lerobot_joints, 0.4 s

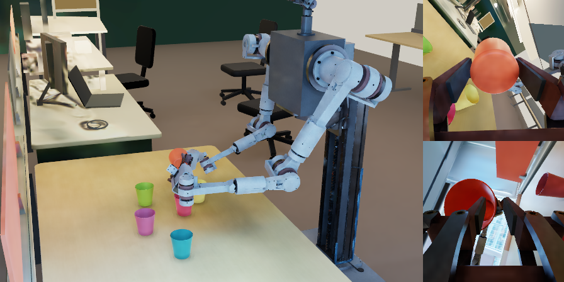R joints 96 -89 -97 -67 123 55 -44, 492 -72 189, 59 77 23, 29 7 -96, 26. L joints -114 -102 93 -66 -81 94 34, 498 -20 224, -21 -98 1, -56 13 82, 61. Camera 982 1678 954, -32 -88 -34, -94 34 0
{"right_j1.pos": 96.0, "right_j2.pos": -88.7, "right_j3.pos": -97.3, "right_j4.pos": -66.7, "right_j5.pos": 123.4, "right_j6.pos": 55.1, "right_j7.pos": -43.8, "right_grip.pos": 34, "left_j1.pos": -114.0, "left_j2.pos": -102.1, "left_j3.pos": 93.4, "left_j4.pos": -65.8, "left_j5.pos": -80.7, "left_j6.pos": 94.1, "left_j7.pos": 34.0, "left_grip.pos": 78}

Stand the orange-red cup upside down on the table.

{"right_j1.pos": 94.4, "right_j2.pos": -85.2, "right_j3.pos": -97.5, "right_j4.pos": -70.6, "right_j5.pos": 121.3, "right_j6.pos": 54.6, "right_j7.pos": -40.7, "right_grip.pos": 41, "left_j1.pos": -113.2, "left_j2.pos": -97.5, "left_j3.pos": 97.2, "left_j4.pos": -70.8, "left_j5.pos": -82.5, "left_j6.pos": 93.1, "left_j7.pos": 29.9, "left_grip.pos": 64}
